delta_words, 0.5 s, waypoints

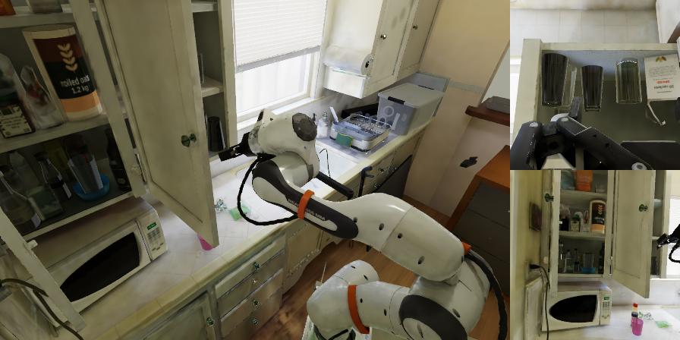R -75 469 762, -54 57 62, -75 -1 -66, 89. Camera 1028, 0 58 82, 100 0 0

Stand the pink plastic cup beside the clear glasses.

R right 2 down 181 away 50 tipaway 7 ccw 24 tipright 2 open 1
